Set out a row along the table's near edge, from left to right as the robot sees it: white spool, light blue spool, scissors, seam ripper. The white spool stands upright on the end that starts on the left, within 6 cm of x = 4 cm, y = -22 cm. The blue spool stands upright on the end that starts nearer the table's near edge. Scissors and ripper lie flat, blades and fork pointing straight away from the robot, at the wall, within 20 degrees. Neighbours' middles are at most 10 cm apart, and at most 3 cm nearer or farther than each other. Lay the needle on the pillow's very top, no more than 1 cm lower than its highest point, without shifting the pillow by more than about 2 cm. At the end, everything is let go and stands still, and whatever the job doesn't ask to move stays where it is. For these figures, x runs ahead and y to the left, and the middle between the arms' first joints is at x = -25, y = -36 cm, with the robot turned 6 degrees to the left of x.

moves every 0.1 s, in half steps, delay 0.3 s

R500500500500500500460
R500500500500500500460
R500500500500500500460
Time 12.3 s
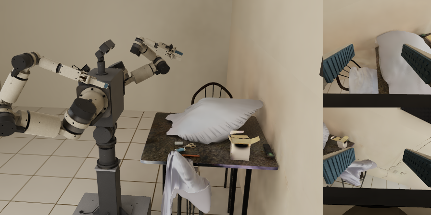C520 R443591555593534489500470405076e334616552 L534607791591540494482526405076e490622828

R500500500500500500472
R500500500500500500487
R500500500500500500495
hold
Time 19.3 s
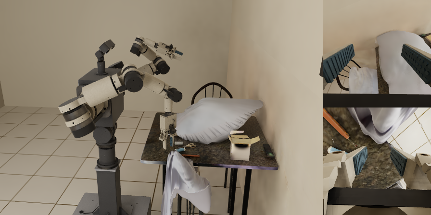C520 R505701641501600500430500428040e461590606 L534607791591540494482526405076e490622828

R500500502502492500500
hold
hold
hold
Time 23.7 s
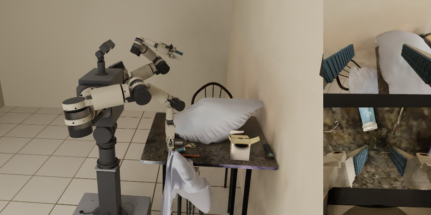C520 R507719657500600501512501401040e467608617 L534607791591540494482526405076e490622828

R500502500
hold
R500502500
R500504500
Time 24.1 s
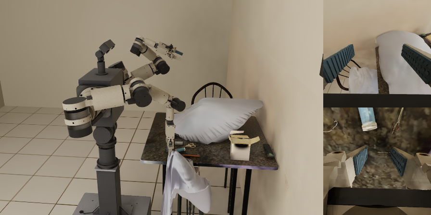C520 R507720657500600501512501401040e468609616 L534607791591540494482526405076e490622828

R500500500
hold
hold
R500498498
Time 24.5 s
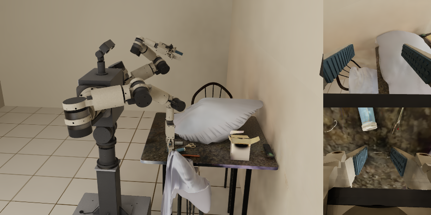C520 R507720657500600501512501401041e468609616 L534607791591540494482526405076e490622828

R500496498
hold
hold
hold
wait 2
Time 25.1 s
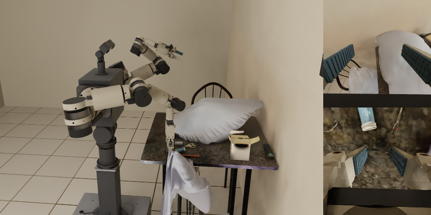C520 R507719656500600501512501401041e468608616 L534607791591540494482526405076e490622828

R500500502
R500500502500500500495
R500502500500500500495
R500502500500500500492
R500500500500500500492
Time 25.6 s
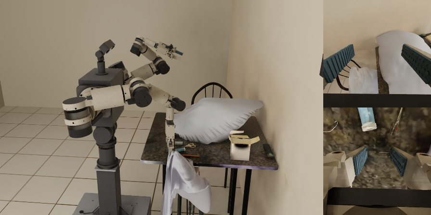C520 R508719657500600501512501401040e468609616 L534607791591540494482526405076e490622828

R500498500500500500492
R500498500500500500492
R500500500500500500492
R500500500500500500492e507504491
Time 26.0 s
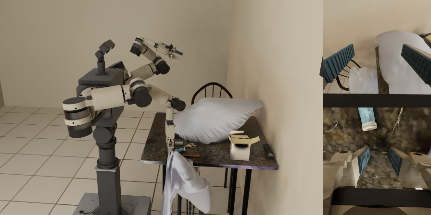C520 R507719657500600501512501401032e468609616 L534607791591540494482526405076e490622828

R500498500500500500492e507504489
R500498502500500500495
R500498502500500500506
hold
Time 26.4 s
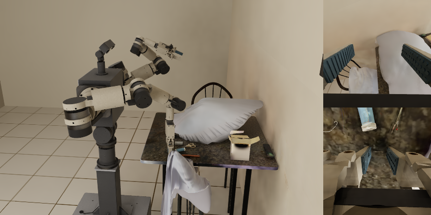C520 R508719657500600500512500401027e469609615 L534607791591540494482526405076e490622828

hold
R500498500
hold
hold
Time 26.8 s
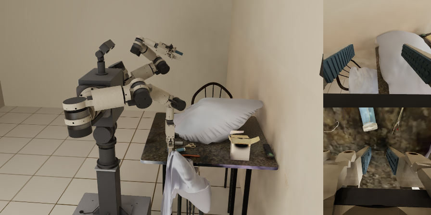C520 R508719657500600501512501401027e469609615 L534607791591540494482526405076e490622828

R500496500
R500494500
hold
Re505502491
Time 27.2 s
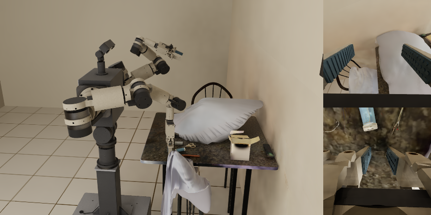C520 R507719657500600500512500401027e469609615 L534607791591540494482526405076e490622828

Re505502491
hold
hold
R493500489500502500508 L500500500500500500495
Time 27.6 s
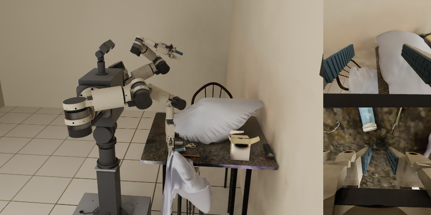C520 R507718657500600500512500401027e469609614 L534607791591540494482526405076e490622828

R486500479 L500500500500500500495
R486498477500504500500 L500500500500500500495e483492526
R493498487 L500500500500500500495e479488532
R493500487 L500500504500498500495
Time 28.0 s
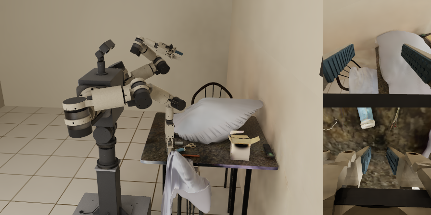C520 R506718655500600501511501401027e469608613 L534607791591540494482526405074e490621828

R486500481500502500500 L500500500500500500495
R484498478 L500500498500500500495
R493498487500502500500 L500502500500500500495e479490530
R493500487500504500500 L500502500500500500495e477490531
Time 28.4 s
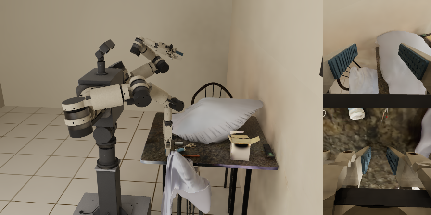C520 R504718652500600501509501400027e469604610 L534607791592540494483526405068e488620831

R488500483 L500500504500500500495
R488498483 L500500498500500500495
R490498485500502498500 L500502498500500500495
R491500487 L500500500500502500495
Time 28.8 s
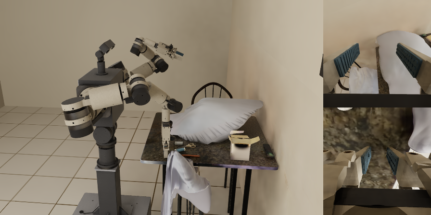C520 R501718648500600501507501400027e469601607 L534607791592540494483526405062e486619834

R491500489500502500500e504496481 L500500500500500500495e486492518
R491498489e504498481 L500500500500500500495e487492513
R491498491 L500500502500500500495
R495498492500502500500 L500502500500500500495
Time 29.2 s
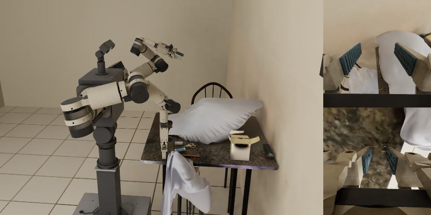C520 R499718645500600500506500400026e468599604 L534607791592540494482526405056e485619835

R495500492 L500500500500500500495
R495500494 L500500500500500500495
R496498496 L500500500500500500495
R498498496500502500500 L500500500500500500495
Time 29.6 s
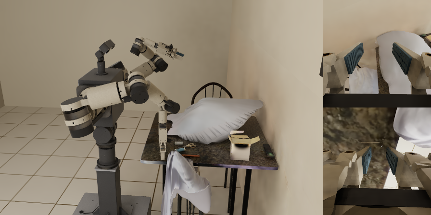C520 R497718642500600500504500400026e468598602 L534607791592540494482526405050e484619836

R497500494 L500500500500500500495
R496500496 L500500500500500500495
R498498496 L500500500500500500495e493494509
R498498496 L500500500500500500495e493494509
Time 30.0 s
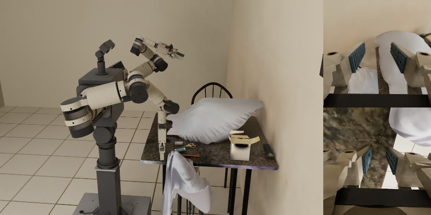C520 R496718641500600500503500400026e468597601 L534607791592540494482526405044e484618837

R498500498 L500500500500500500495
R498500498 L500500498500500500495
R498500498 L500500500500500500495
R498498498502502500500 L500500500500500500495
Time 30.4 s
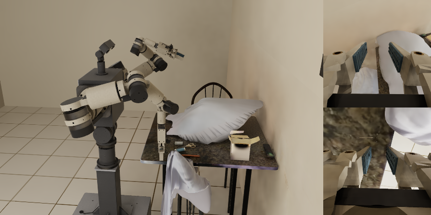C520 R495718640500600500503500400026e467596600 L534607791592540494482526405038e483618837

R498498498 L500500500500500500495
R498500498 L500500500500500500495
R498500498 L500500500500500500495
R498498496 L500500500500500500495
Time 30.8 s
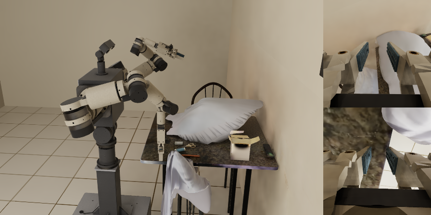C520 R495718639500600501502501400026e467596599 L534607791592540494482526405032e483618837

L500500500500500500495
R500500498
hold
hold
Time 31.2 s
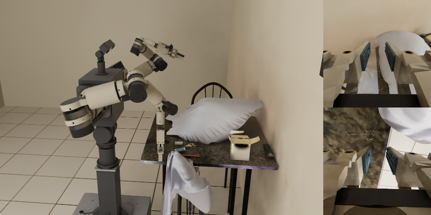C520 R494718638500600501502501400026e467595598 L534607791592540494482526405026e483618838

hold
hold
hold
R500502498500500500490
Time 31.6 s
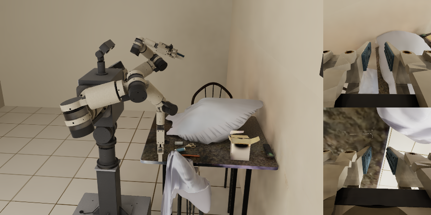C520 R494718638500600501502501400026e467595598 L534607791592540494482526405024e483618838

R499504494
R499502494500500500518
R500500498500500498523
R500500500500500498517
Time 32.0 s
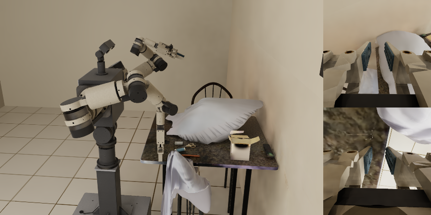C520 R494718638500600501502501400020e467595598 L534607791592540494482526405024e483618838

hold
hold
hold
hold
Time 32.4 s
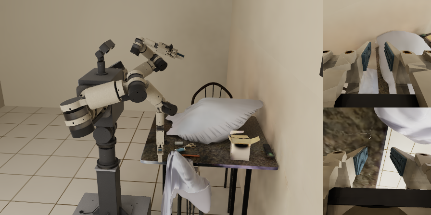C520 R494719637501600501502501400040e467595598 L534607791592540494482526405024e483618838

R500488500
R500476500
R500446500
R500418500
R502410502
R502410502
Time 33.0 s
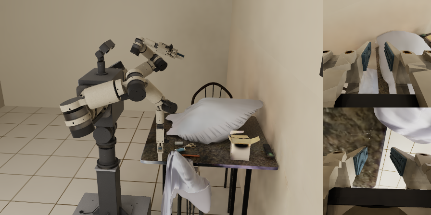C520 R494714637500600501502501400040e465592597 L534607791592540494482526405024e483618838

R502448502
R504488502
hold
hold
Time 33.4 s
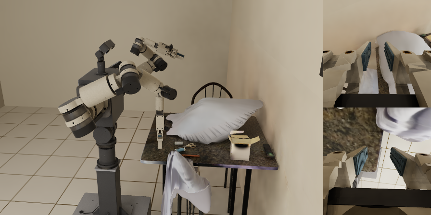C520 R494697637500600501502501400040e459584594 L534607791592540494482526405024e483618838

hold
R520468462500500496500e485482475
R552400380498498484500e443442419
R557352331500496476500e403422379
R531378368502498480500e414444402
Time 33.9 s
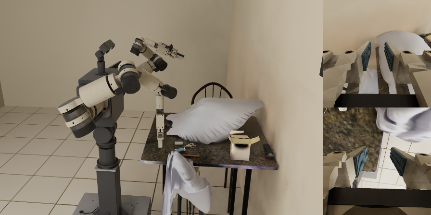C520 R495695636501600501502501400040e457582592 L534607791592540494482526405024e483618838

R510448445501500492500e459478458
R503490490
hold
hold
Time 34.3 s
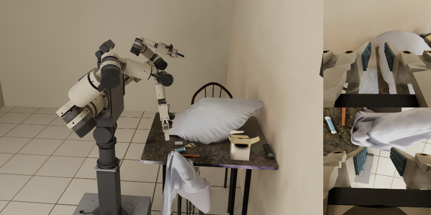C520 R503672609514599501505500400040e443571575 L534607791592540494482526405024e483618838

hold
L503506490500502504500e504500496
L514520460505510510500e510502485
L526542421510522515500e521510470
L534568384514534523500e531518455
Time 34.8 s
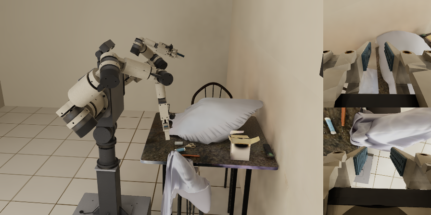C520 R503671609514599501505500400040e443571574 L534607791591540494482526405024e483618837

L535592354517542528500e538522440
L528612328517546532500e541530425
L514632308516552535500e541540413
L499650295512556535500e536554404
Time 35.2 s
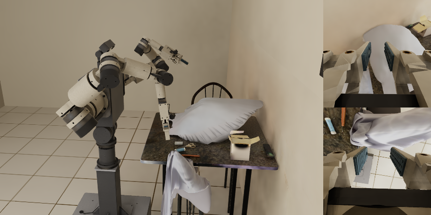C520 R504671609514599501505500400040e443571574 L540618770582553480460530414024e488621829

L480662289505556534500e530564396
L458668285501556530500e519572391
L438668289499552526500e508576385
L423664299494548523500e494578384
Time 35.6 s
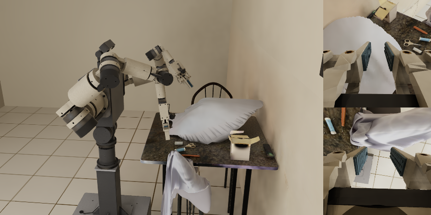C520 R504671609514599501505500400040e443571574 L542648727553573458422522441024e496630810

L410654308490544519500e480578387
L402638325488538515500e467576393
L397620342485534510500e458570402
L399600360484528506500e453560412
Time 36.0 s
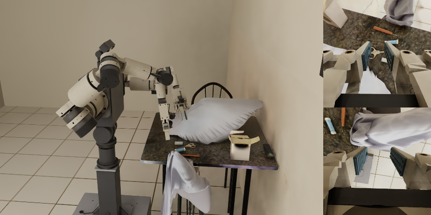C520 R504671609514599501505500400040e443571574 L528683682519578441403505475024e497646786

L407582379484522502500e450550423
L417562400486518499500e451542437
L430546425488514499500e457532450
L450530445490508499500e468522465
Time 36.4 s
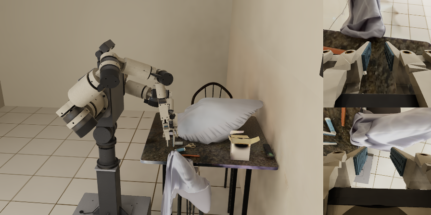C520 R504671609514599501505500400040e443571574 L507706649499571429400498499024e488659765

L471516469496504498500e482512480
L489506489e493504493
hold
hold
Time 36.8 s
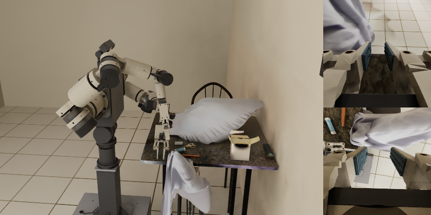C520 R504671609514599501505500400040e443571574 L495715634494565424400499508024e480666756

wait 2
L505498510e507500509
L520492538507496505500e521492526
L538482575513492511500e539480548
L553466607515490512500e552468571
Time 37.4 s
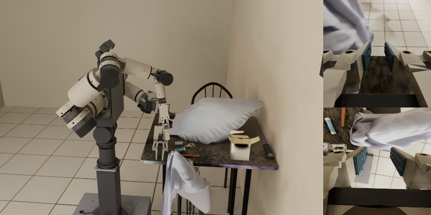C520 R504671609514599501505500400040e443571574 L494715633494565424400500508024e480665756

L560448637520488514500e558456593
L559430663524488514500e555444607
L551414684523486510500e547436622
L541406699525484505500e534430633
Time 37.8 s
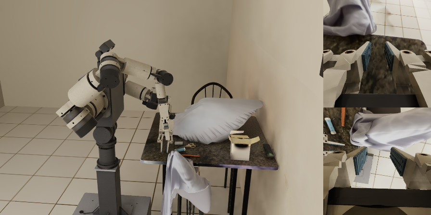C520 R504671609514599501505500400040e443571574 L502710652492572431400490502024e488660768

L528406708526484499500e518426635
L513408708525482493500e502430633
L504418699525482491500e486438622
L496432679523482490500e479448605
